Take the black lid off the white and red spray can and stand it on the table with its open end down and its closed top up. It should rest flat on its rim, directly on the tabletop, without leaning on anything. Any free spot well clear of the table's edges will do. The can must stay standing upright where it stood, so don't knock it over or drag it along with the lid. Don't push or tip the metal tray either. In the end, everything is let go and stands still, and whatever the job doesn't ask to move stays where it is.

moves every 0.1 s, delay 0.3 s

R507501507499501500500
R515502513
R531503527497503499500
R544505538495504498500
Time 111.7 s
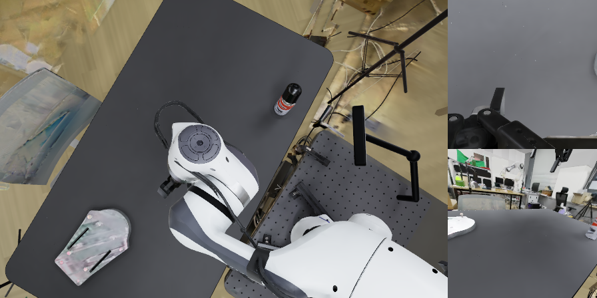C585 R473709250480597486434476428087e581607197

R558505548493505498500
R566505553493505498500
R570506555492506498500
R570506555492506497500
R569507556491506496500
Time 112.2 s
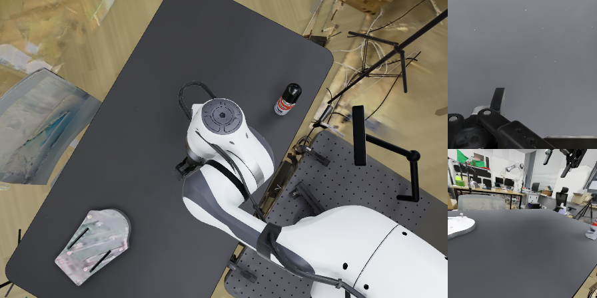C585 R484711262480596483430474434087e582607198

R567507558491506496500
R566507560490506496500
R566508561490506495500
R567509562489506495500
R566510562489507495500
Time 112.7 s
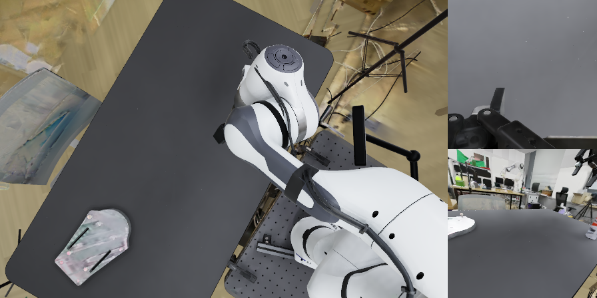C585 R510714282479595475422468445087e582608203

R565511563488508495500
R563511563487509496500
R559512562486509496500
R557513560486509497500
R549513554488507497500
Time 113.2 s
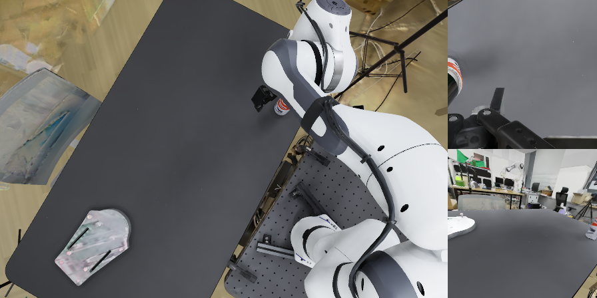C585 R537718303480592467415467459087e574610217

R542512549490506498500
R531509539493503498500
R524505532495501499500
R513501521
R506497514
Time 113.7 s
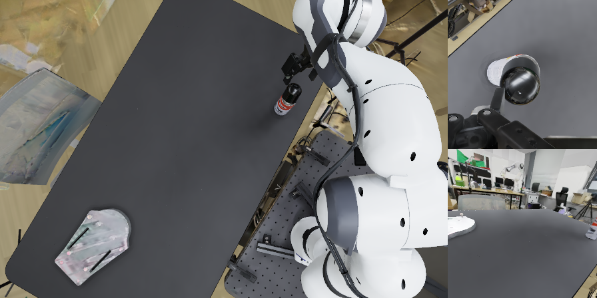C585 R557723320479588457409466475087e565619238

R501495508
R500494505
R500495504
R501495503
R501497503
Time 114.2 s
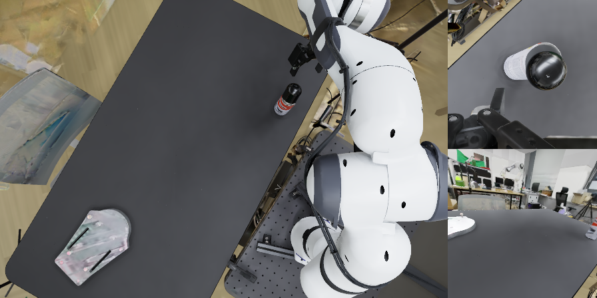C585 R562725326481587455409467476087e563624246

R501499502
hold
hold
hold
hold
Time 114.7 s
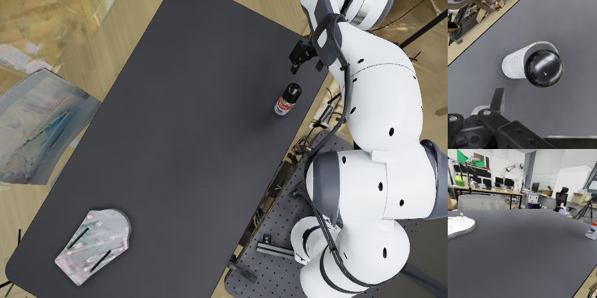C585 R562724327479586454409466476087e564625247

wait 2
R498506495501500501500
R497513491501501502500
R493526484502501503500
R490538479503502504500
R488544476504501503500
R485544474503501502500
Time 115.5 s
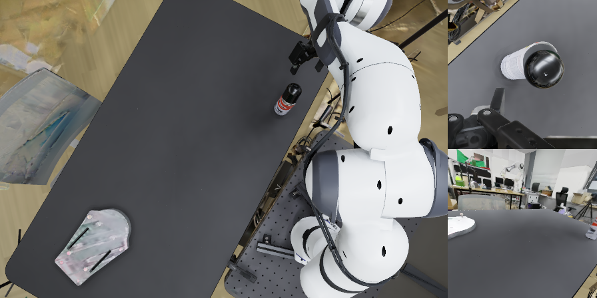C585 R561725326479586453410465476087e563625247

R485535476503500501500
R486527479503500501500
R489518484503500501500
R491513488503500501500
R494507491503501501500
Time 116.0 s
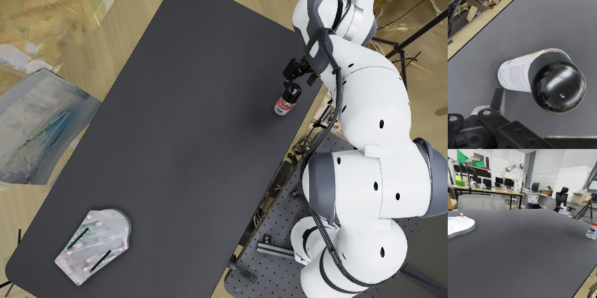C585 R559740320476585454410462477087e562625247

R495503494504501500500
R495501495504500500500
R495500495503500500500
R495500494503500500500
R495500494
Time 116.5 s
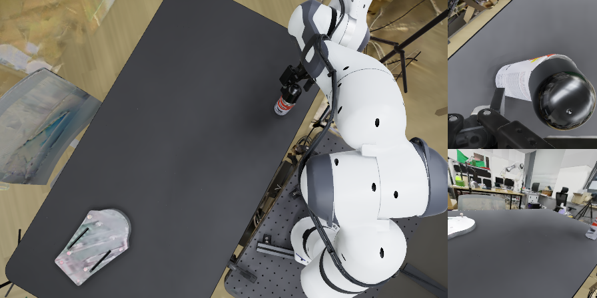C585 R558744318475585454410462477087e561625246

R496500494
R497499495
R499499497
hold
R502501500
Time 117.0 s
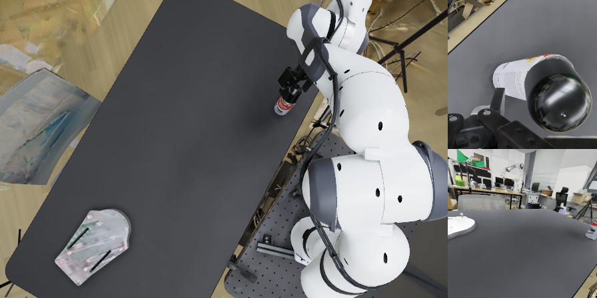C585 R556744317475586456411462476087e562624245

R503501501
R503501501
R502501501
R502501501
R501501502
R501501502
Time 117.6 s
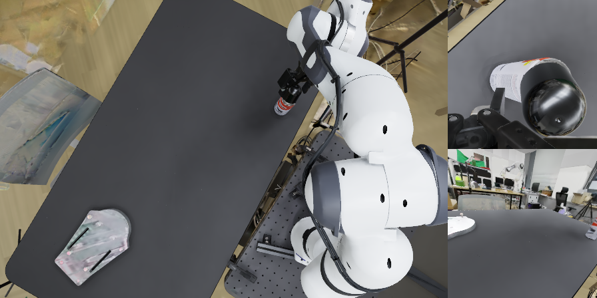C585 R556744316475586457411462476087e562623243

R501501502
R500501502
R500501502500500500460
R500500502500500500460
R501500502500500500460
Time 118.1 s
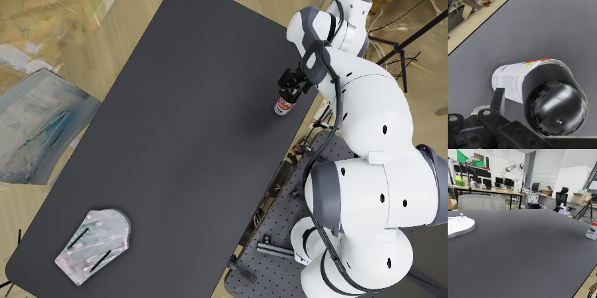C585 R556744316475587457410462476087e562623243

R501500502500500500460
R501500502500500500460
R501500502500500500460
R501495501499500500460
R501489501499500500460
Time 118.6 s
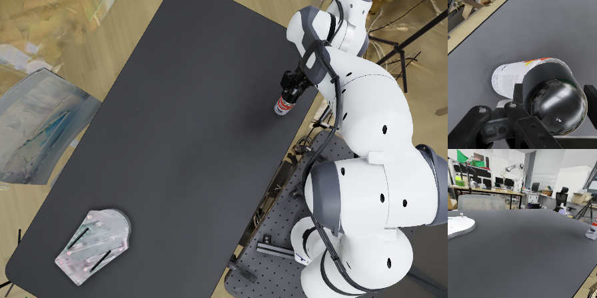C585 R556744316475587457410462476055e562623243

R502479501499500500460
R502470500
R502463499
R502460498
R502462496
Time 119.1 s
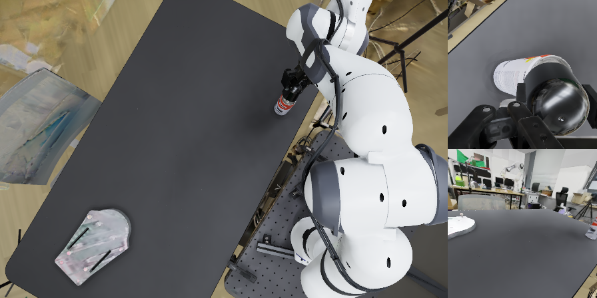C585 R556742318476587457410464476052e562623243

R502466495
R502476493
R501484493
R501490492
R501492492
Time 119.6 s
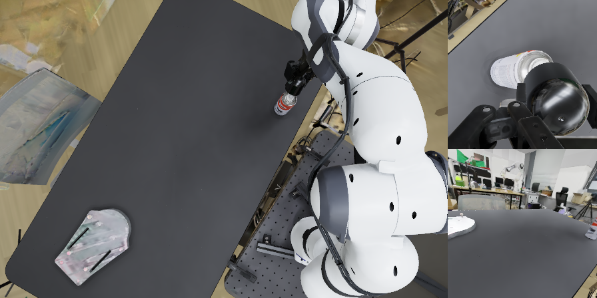C585 R557732320477587457410464476052e564621241

R501492492
R501492492
R501493494
R500494496
R500497497
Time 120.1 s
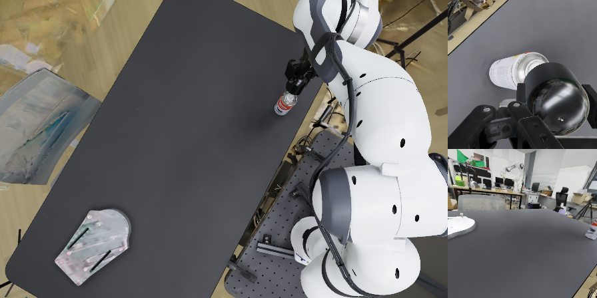C585 R557730319476587457410464476052e565620240

R499499498
R499501498
R500502498
R500502498
R499502499
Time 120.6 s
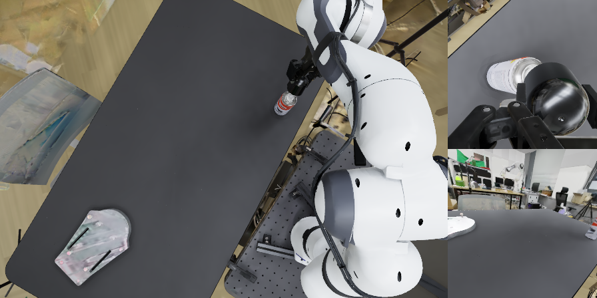C585 R557728318475586456410462476052e565620239

hold
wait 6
R493500495502500500490
R486499490504500499490
R471499479507500497490
R459499469510501495490
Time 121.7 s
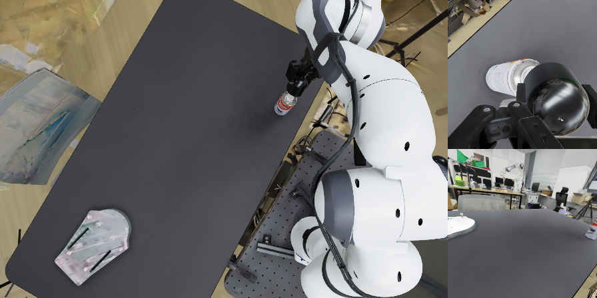C585 R557728317476586456410462476052e565619238

R447504458514501493490
R439508450517501492490
R440524448521501490490
R445537450524501489490
R460555460525501489490
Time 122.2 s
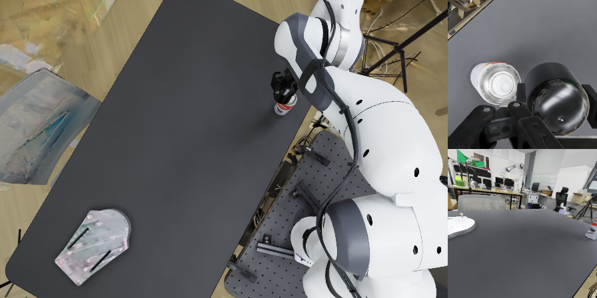C585 R545730310482592464408471472052e566614228

R473567469525501489490
R487574481518501492490
R495576490512501495490
R500570499506501497490
R501565506503502498490
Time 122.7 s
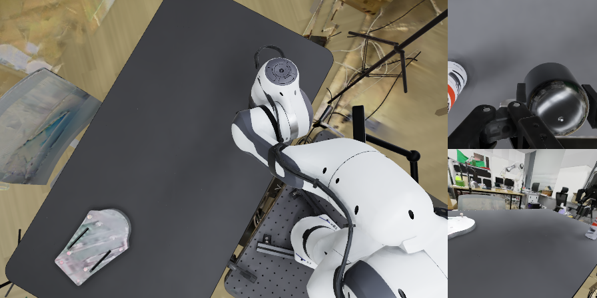C585 R526747295496600493406494467052e569610216

R500554508
R500545509
R501532511
R500522512
R499515512
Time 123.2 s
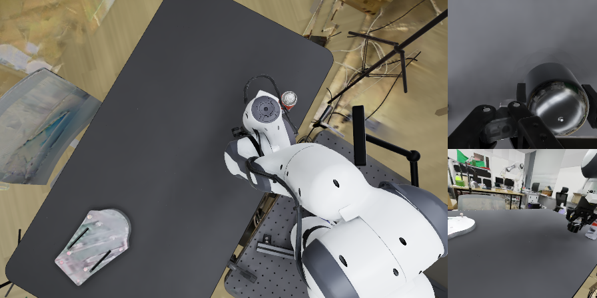C585 R525769291500600502406500467052e556615224

R499512511
R498510509
R499508508
R499507508
R499506508
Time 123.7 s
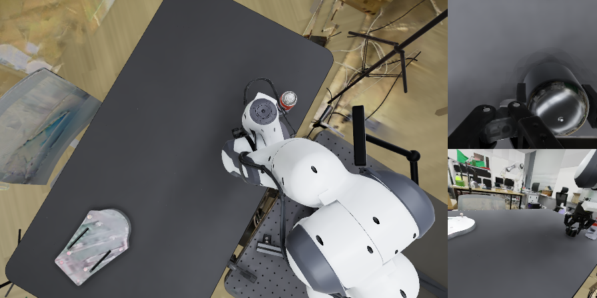C585 R525775292500600502406501467052e551618229

R499506508
R499506508
R500506507
R500505505
R499503503
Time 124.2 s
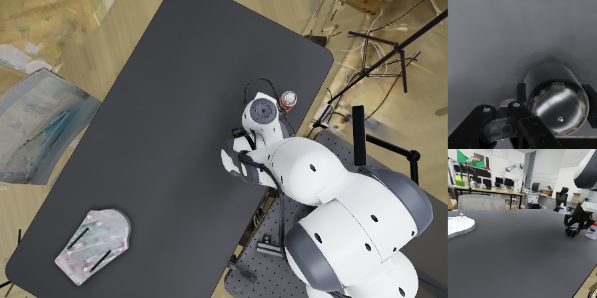C585 R525776292500600502406501467052e551619230

hold
hold
hold
R500498498
R501498498
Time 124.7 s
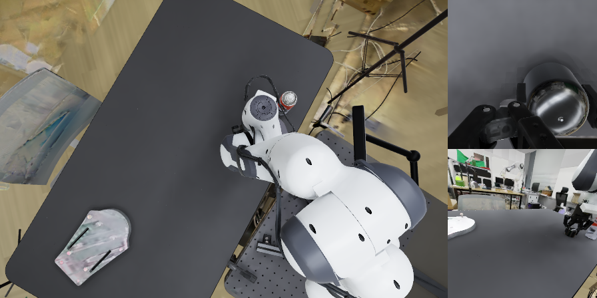C585 R525778294500600501405500467052e550620232

R501498498
R501499498
R501499498
R501499498
R501499498
R501498498500500500535
R501498498500500500535
R500497499500500500535
R500496499500500500528
R500489499500500500520
R500483499500500500511
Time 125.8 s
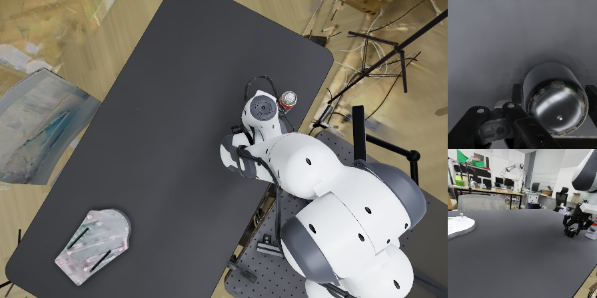C585 R525778294500600501405500467063e550620232

R501470499
R502459497
R502452495
R502450493
R503457492
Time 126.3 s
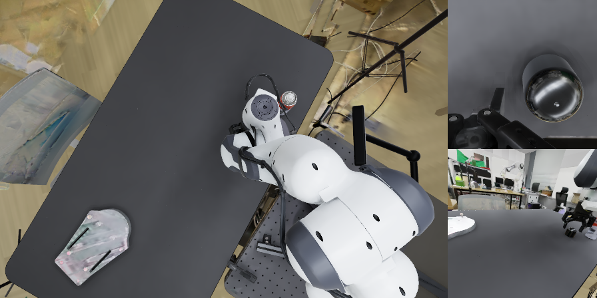C585 R525773295499600503406500467087e552618229

R504464492
R504478492498501498500
R505488494498501498500
R505495495498501497500
R505499496498501497500
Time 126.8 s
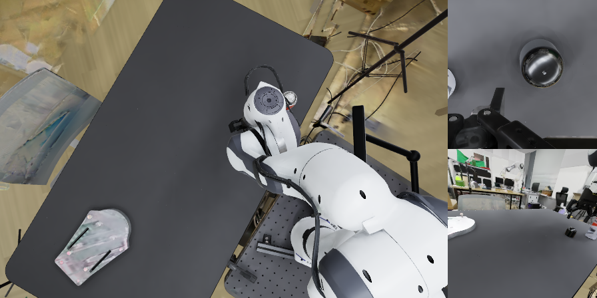C585 R524758295497600503406499466087e562612220

R504499497498501497500
R504499498498501497500
R503498499
R501498501
R500498502
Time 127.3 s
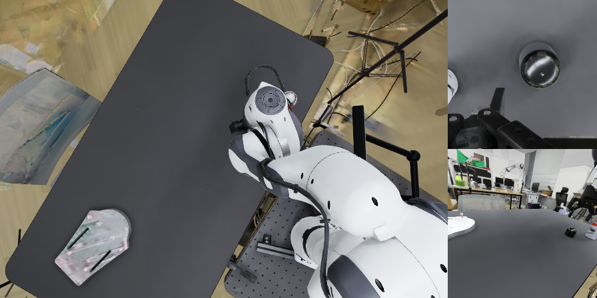C585 R525756294498600502406499467087e565611218

R499499503
R499499502
hold
hold
hold
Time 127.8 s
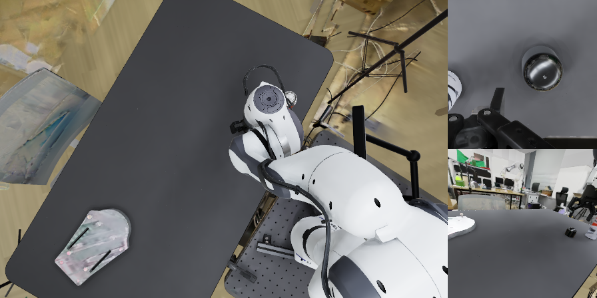C585 R525756293500600501405500467087e565611218

hold
hold
hold
hold
hold
